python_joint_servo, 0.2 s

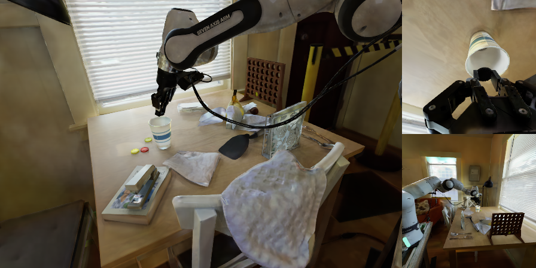R joints 29 61 -15 -55 19 135 -8, 814 321 145, 32 16 -93, -39 92 2, 29. Camera 167 734 441, 64 -61 -47, -71 -70 -6
arm.servo_j([0.510, 1.057, -0.258, -0.958, 0.325, 2.352, -0.148])
arm.gripper.move(0.029)

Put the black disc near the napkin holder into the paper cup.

arm.servo_j([0.549, 1.009, -0.281, -1.048, 0.311, 2.386, -0.118])
arm.gripper.move(0.000)
